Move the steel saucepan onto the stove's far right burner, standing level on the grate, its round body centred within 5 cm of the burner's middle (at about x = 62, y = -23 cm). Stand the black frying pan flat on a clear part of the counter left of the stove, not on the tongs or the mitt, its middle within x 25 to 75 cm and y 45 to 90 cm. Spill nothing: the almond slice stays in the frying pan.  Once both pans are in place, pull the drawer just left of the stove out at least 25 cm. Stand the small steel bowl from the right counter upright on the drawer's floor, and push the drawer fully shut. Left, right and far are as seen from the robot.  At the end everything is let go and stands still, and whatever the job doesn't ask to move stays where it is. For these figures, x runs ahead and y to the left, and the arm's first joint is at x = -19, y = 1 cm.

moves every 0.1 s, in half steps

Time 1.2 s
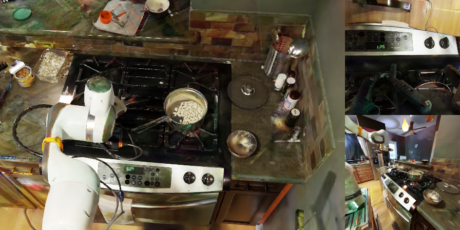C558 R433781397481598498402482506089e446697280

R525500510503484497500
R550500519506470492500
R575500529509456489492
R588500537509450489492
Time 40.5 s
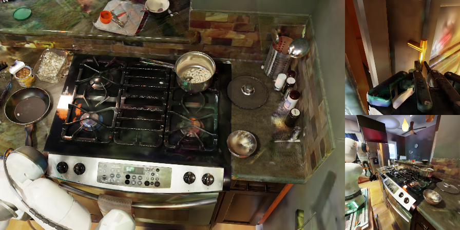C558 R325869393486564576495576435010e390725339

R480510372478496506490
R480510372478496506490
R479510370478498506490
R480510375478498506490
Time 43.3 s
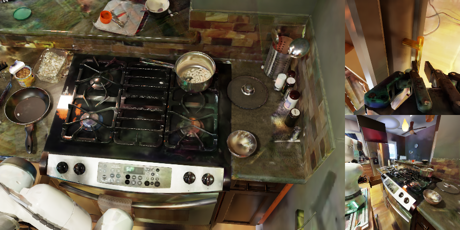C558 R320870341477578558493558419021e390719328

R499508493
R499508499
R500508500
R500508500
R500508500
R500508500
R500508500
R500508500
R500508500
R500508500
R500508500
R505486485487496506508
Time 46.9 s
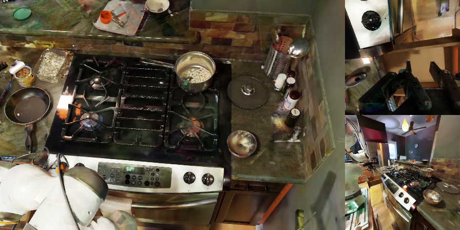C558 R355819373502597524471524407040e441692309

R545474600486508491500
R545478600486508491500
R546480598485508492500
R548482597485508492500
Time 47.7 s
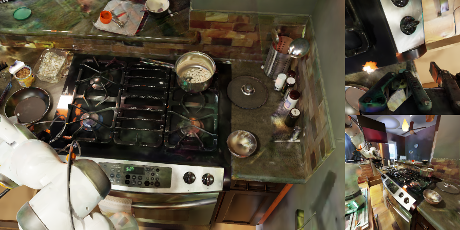C558 R365810402502599513459513410040e439693316

R573486583485506492500
R577488579485506492500
R583488573485506495500
R587490569485504495500
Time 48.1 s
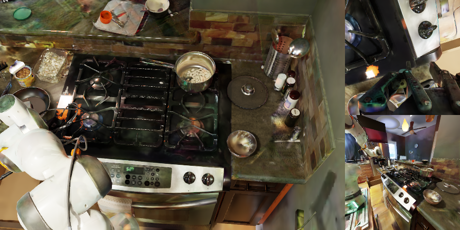C558 R374808413502600509455509411040e439694320

R591490564485504495500
R595492557486504494500
R598492551487502495500
R600494547487502495500
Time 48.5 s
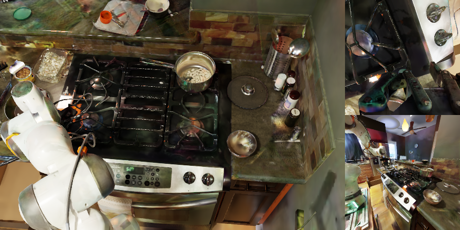C558 R384806421502600507452507413040e440694322

R603496542486502497500
R607496537486502497500
R606496533489500497500
R608498529489500497500
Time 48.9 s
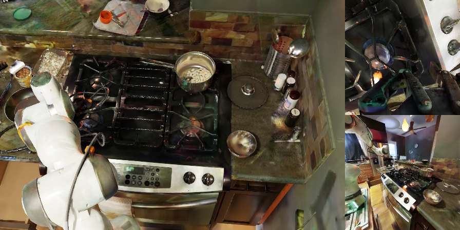C558 R399805428502600504449504414040e441694323

R609498525489500497500
R608498523487500498500
R609496522487500498500
R612496522487500498500
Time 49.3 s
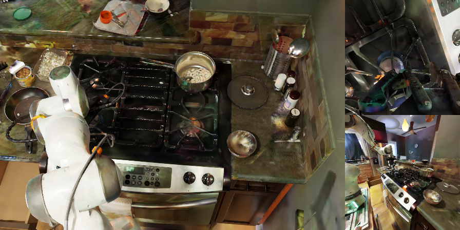C558 R413805433501600502448503415040e443694324

R608498521490500498500
R610498519490500498500
R610500516490500498500
R608500515489500499500
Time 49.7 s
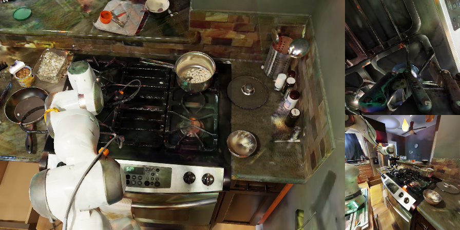C558 R425804436501600502446502416040e445694325

R611500512489500499500
R613500511490500498500
R611500509490500498500
R610500505490502498500
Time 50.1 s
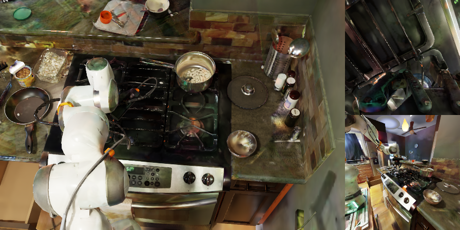C558 R441804440501600501444502417040e447695326

R610500502490502498500
R612500501490502498500
R612500498492500497500
R614500494493500498500
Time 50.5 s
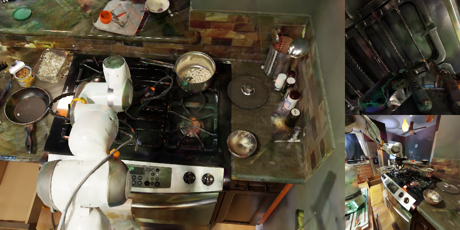C558 R454804441501600501442502419040e448695327

R611500491493500498500
R612500490493502498500
R612502487494502497500
R611502485496502498500
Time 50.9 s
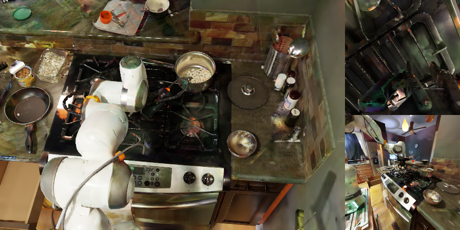C558 R470804441502600501440503420040e450695328

R611504482497502497500
R613504481499502496500
R610504481
R610506475500502494500
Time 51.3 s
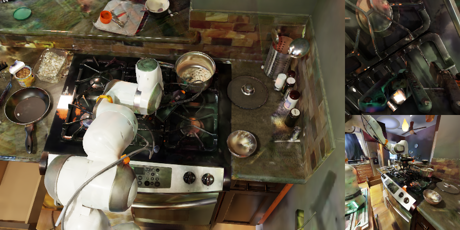C558 R482803439503600502437504422040e452695328

R612506471503502494500
R611508467503502494500
R611510458502500493500
R610510454502500493500
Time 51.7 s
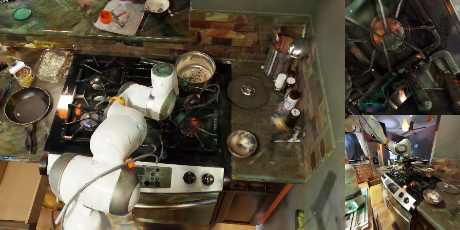C558 R497804437505600506435508425040e454695327

R606510452502500493500
R606508450503500492500
R607506448503500492500
R603506447503500492500
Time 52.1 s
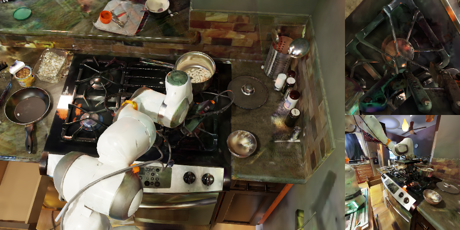C558 R513805432509599510432513428040e456695326

R604506445502500493500
R603508444502500493500
R600510447502500493500
R599514448
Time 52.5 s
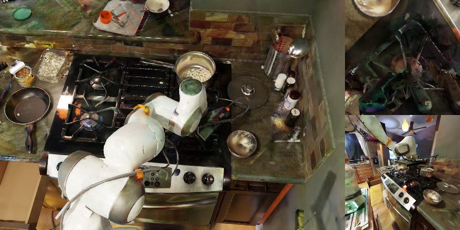C558 R527805427512598513431517430040e458695325

R599520448500498497500
R597522452500498497500
R600526452
R598528454497498497500
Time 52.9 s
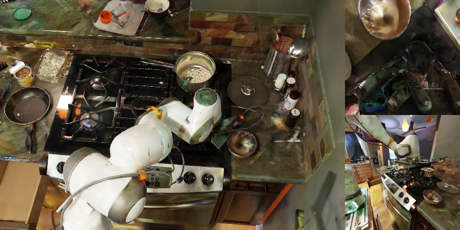C558 R538807421513598515430520431040e459696327

R594526458
R577520465
R568518471497496497500
R559516476
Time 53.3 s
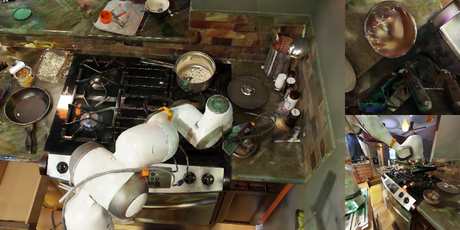C558 R548810417514598515430521432040e461697331

R554516476496496498500
R551514475494496500500
R545512478494496500500
R539512481494496500500e518508514
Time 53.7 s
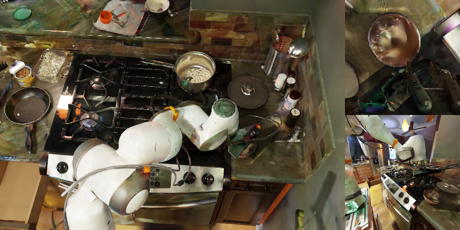C558 R553811415514598515430521432040e462698334

R535512482494496500500e516508512
R533510480496494501500
R535510479496494498500
R529508482497494500500
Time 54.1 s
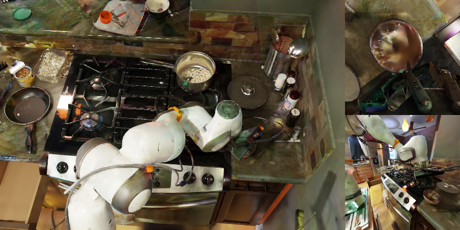C558 R556812414515598515430521432040e463699335

R522508485
R516506488
R515506489
R515506489
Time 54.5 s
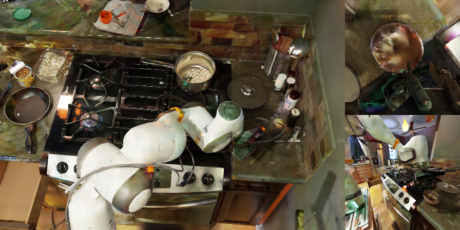C558 R558813413515598515430521431040e464699335

R512504489
R509504492
R502502496
hold
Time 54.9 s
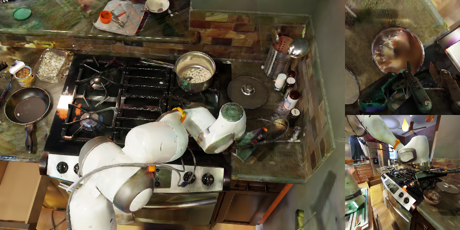C558 R560813412515598515431521430040e464700336

R494500500
R494498500
R496498498
hold
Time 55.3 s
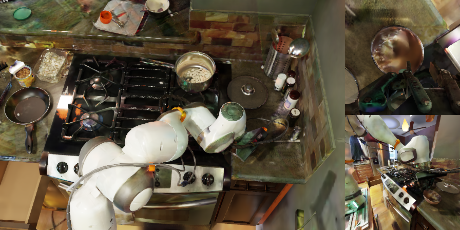C558 R559813412514598514431520430040e464700336

hold
hold
R503528492
R509556486
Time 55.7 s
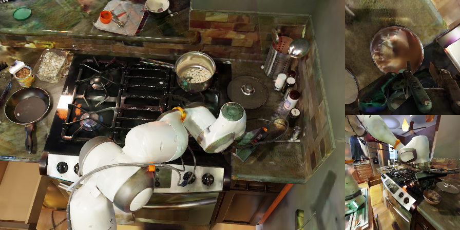C558 R559814412513598514431520430040e465700337

R512578481
R515576487
R516566494
R511542501500500494461
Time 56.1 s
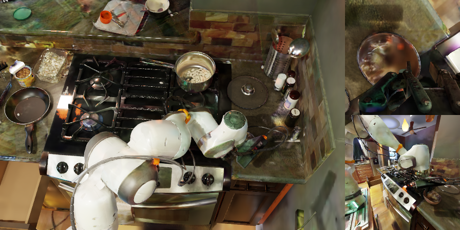C558 R560823410512598513431518430040e466703341

R510522502500500494461
R508508503502500493464
R510500505503500494473
R508500503503500494482
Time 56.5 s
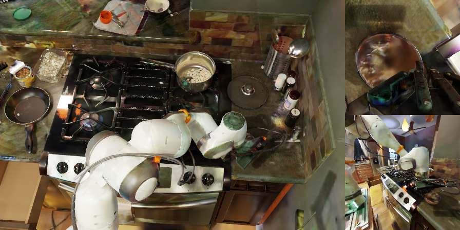C558 R560826410512598513431518430006e467704343

R508500503503500494492
R504502499
R504502499
hold
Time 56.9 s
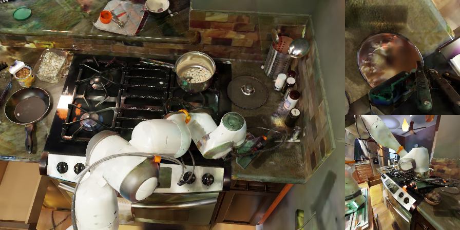C558 R561826410514598514431520430004e467704343

hold
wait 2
R496500498
R496464498
R496428498
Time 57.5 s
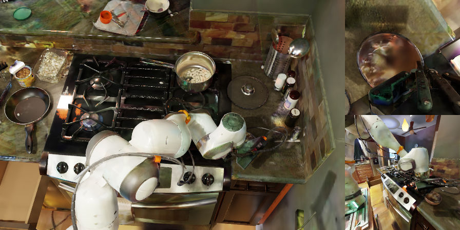C558 R562826410515598514431520431004e467704343

R496414498
R493410498
R489434497
R489458494496504504496
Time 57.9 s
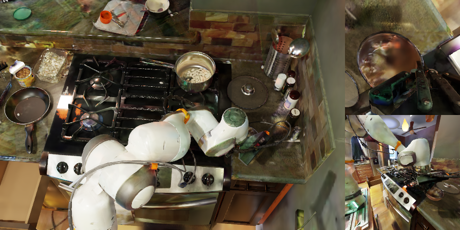C558 R562816411516597516433522430004e466701338

R489476494496504504496
R492484494494504503496
R493486495494504503496
R493486495494504503496
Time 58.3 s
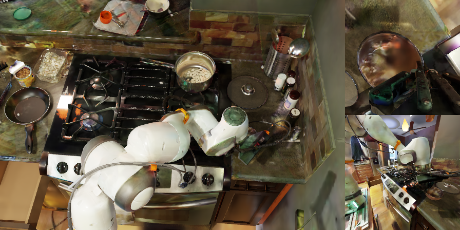C558 R561815410515598515432521429004e465700337

R496484498
R497486500
R500490500
R500496500
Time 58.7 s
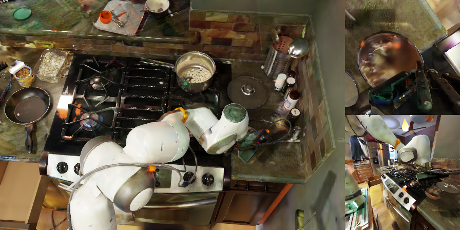C558 R561813410514598513431520430004e465700336

hold
hold
hold
R475492512500496500496
R449482525500494500496
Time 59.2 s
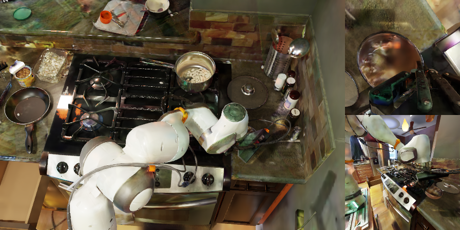C558 R560813411514598513432519430004e464700335

R429472535501490501496
R412466537503488500496
R407466531504488502496
R405468527504488502496
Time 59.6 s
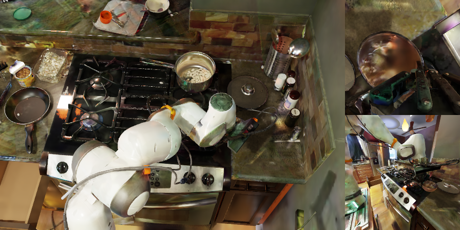C558 R549808418514598513436519426004e462698331

R400470521503486503496
R399472517503484503496
R397474515503484503496
R396478511504484502496
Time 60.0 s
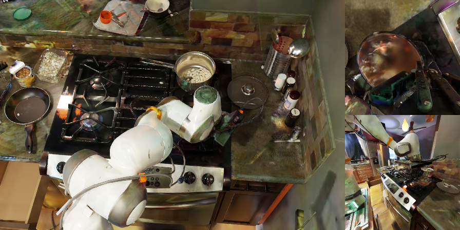C558 R537804421513598514441519422004e460695325

R394480505504482502496
R394484499504480502496
R391486494503480503496
R393488489503478503496
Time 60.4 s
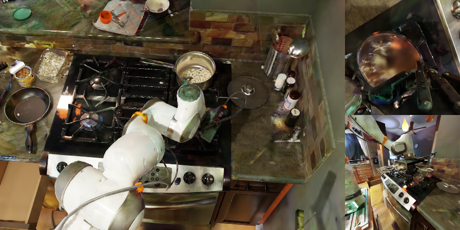C558 R521802423512598515449519416004e458694316

R393488487503478503496
R393492481504478502496
R393494478504478502496
R395496474504478502496
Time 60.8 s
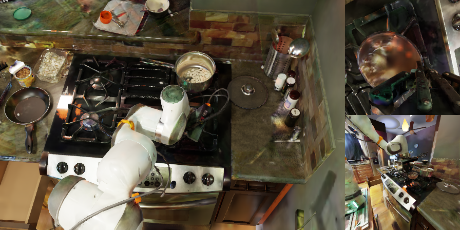C558 R507801422509598516459519411004e457693308

R394496472504476502496
R395496471504476502496
R396496473504476502496
R395496471504476502496
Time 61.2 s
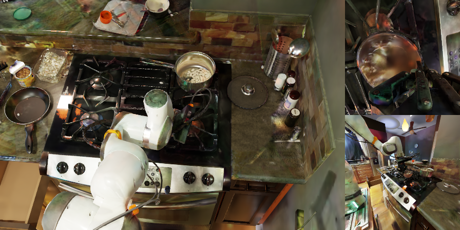C558 R492801419507598518470519407004e456693300

R397496470501476501496
R399498470501478501496
R399498470503478500496
R401498471503478500496
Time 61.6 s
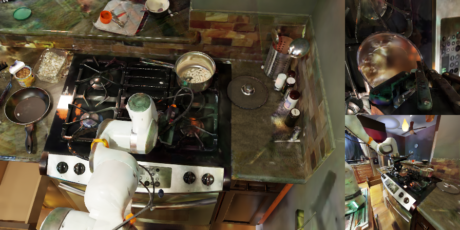C558 R477801415505598518481519404004e456694293

R402498470503478500496
R402498470503478500496
R402498467503480500496
R402498467504480502496
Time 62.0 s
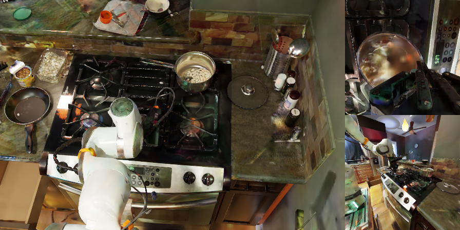C558 R463801412503598519492519402004e456695287

R402498467503480503496
R402498467503480503496
R402498467503480503496
R400498467503480503496
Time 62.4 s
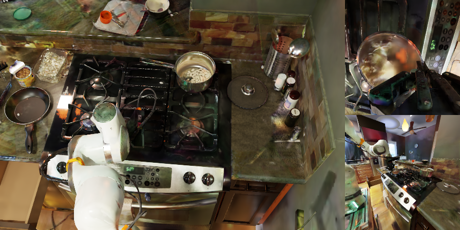C558 R449802408502598519503519402004e458696283

R398500466501482504496
R398500466501482504496
R398500466501482504496
R398500466501482504496
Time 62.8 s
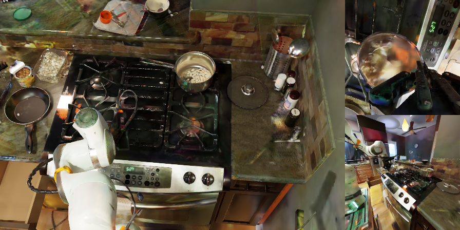C558 R434802404500598520514519403004e459697280

R400500467500482506496
R401500466500484506496
R401502466500484506496
R401502466501484504496
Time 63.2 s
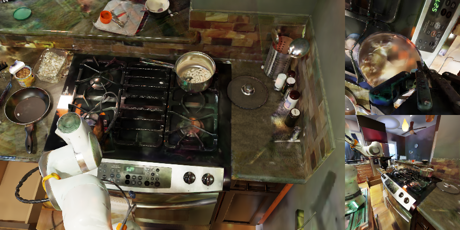C558 R420802399498598519523519405004e460698280

R400502464501482504496
R400504464500482506496
R400504467500484506496
R401506469500484506496
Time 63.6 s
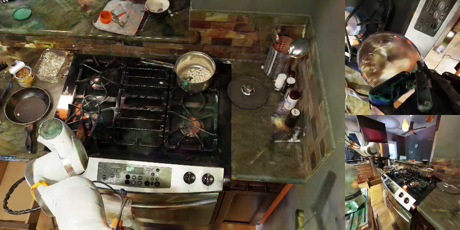C558 R406802394496598519532519407004e461698281

R398508471500484506496
R398508474498484504496
R393510478498484504496
R389510482500482506496
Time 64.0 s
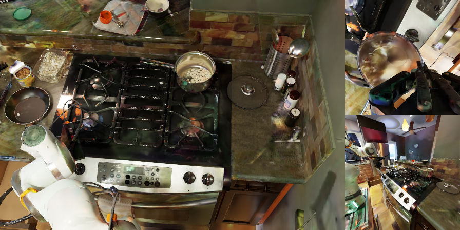C558 R395802389495598518539519410004e462697283

R389512485500484506496
R387518486500484506496
R387524486498484504496
R387530486498484504496
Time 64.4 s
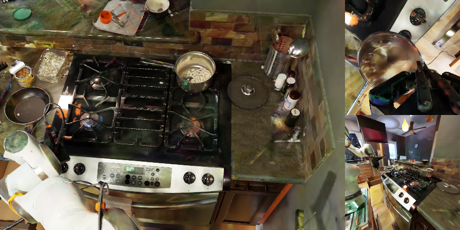C558 R382803385493598519548520414004e459695287

R389538488497486506496
R389546488497488506496
R390550489497488506496
R393560492497488506496
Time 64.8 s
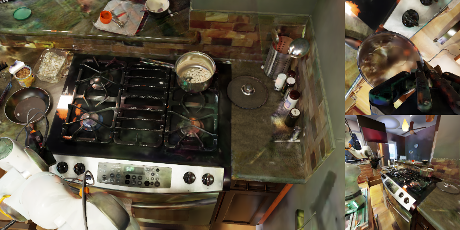C558 R369808381492598519554520418004e452693295

R394566494496490504496
R398570495496490504496
R404576498497490503496
R407582501498492504496
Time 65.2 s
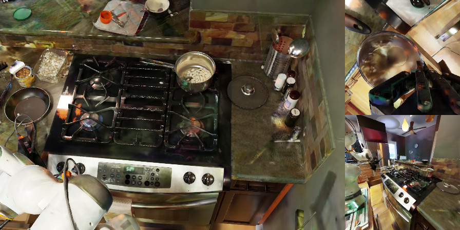C558 R355817379490598517559519422004e442692306

R411584500498492504496
R412588502497494506496
R415590502497494506496
R416590503497494506496
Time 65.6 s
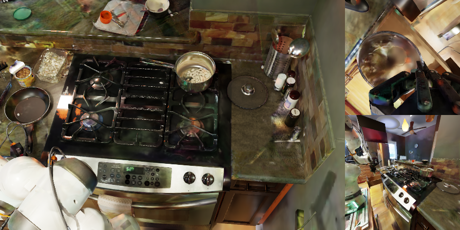C558 R346828378490598517562520424004e432694317

R421594502496496504496
R425600501496496504496
R428602498494496505496
R438608497495496507496
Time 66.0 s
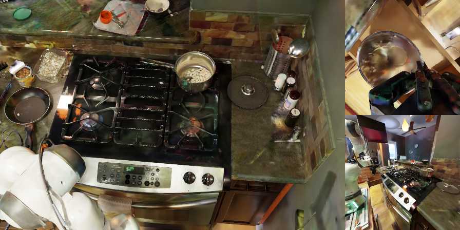C558 R339838378490598517564519426004e423698327

R448612499495498507496
R456612499497498506496
R465612500496500504496
R470604497
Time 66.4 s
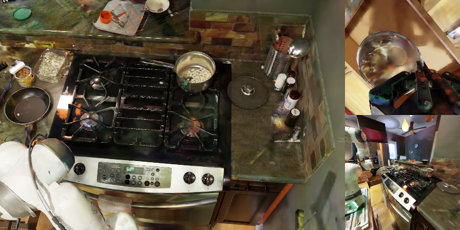C558 R335852378490598517565519427004e413706336

R475594499497500506496
R479580498497500506496
R482564498
R483554496
